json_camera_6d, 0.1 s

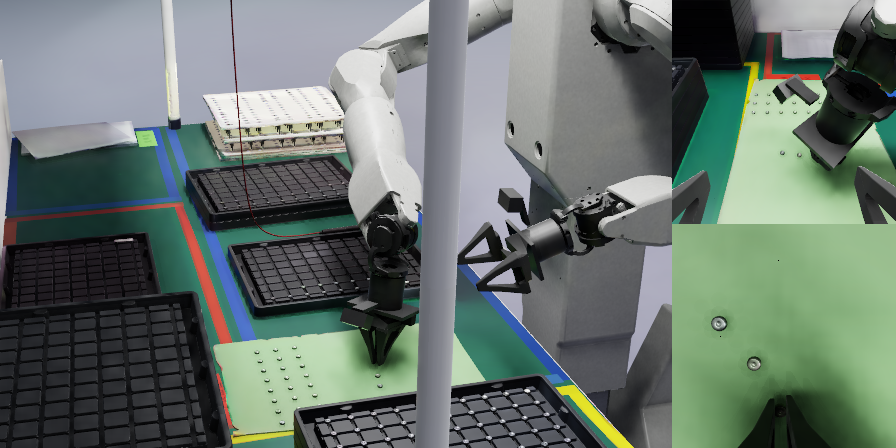R 69 217 1728, -10 97 24, -85 -21 49, 8. L 212 73 1638, -92 38 -8, -23 -38 90, 89. Camera 891, 0 -92 -39
{"right": {"position": [0.069, 0.217, 1.728], "rotation": [-0.524, 0.149, -0.839, -0.846, -0.209, 0.491], "gripper": 0.008}, "left": {"position": [0.212, 0.073, 1.638], "rotation": [-0.315, -0.843, -0.436, -0.230, -0.378, 0.897], "gripper": 0.089}}

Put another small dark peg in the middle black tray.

{"right": {"position": [0.056, 0.186, 1.738], "rotation": [-0.531, 0.145, -0.835, -0.841, -0.210, 0.498], "gripper": 0.003}, "left": {"position": [0.213, 0.072, 1.635], "rotation": [-0.313, -0.844, -0.436, -0.232, -0.377, 0.897], "gripper": 0.089}}
